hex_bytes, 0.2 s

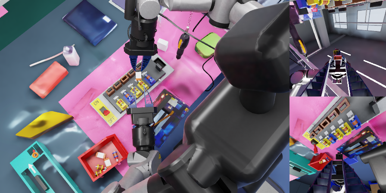R -25 923 439, -11 92 -38, 99 14 4, 22. L -21 961 365, -9 -16 98, -99 -9 -10, 36. Camera 1150, 0 94 33, 100 0 0

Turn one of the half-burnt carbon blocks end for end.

800800800800800800FFF8027FD85B7FF7FC804A54
